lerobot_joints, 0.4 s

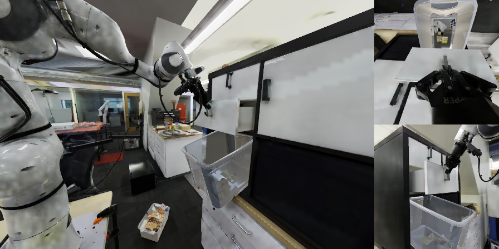R joints 12 -12 -7 -115 -16 139 16, 639 28 525, 59 -11 -80, 7 99 -9, 14. Camera 228 -465 523, 49 86 -15, 87 -49 1
{"j1.pos": 12.1, "j2.pos": -11.6, "j3.pos": -6.8, "j4.pos": -115.2, "j5.pos": -16.0, "j6.pos": 139.0, "j7.pos": 15.9, "grip.pos": 16}

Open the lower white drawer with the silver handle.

{"j1.pos": 12.2, "j2.pos": -13.4, "j3.pos": -6.6, "j4.pos": -116.7, "j5.pos": -16.0, "j6.pos": 138.1, "j7.pos": 16.3, "grip.pos": 0}
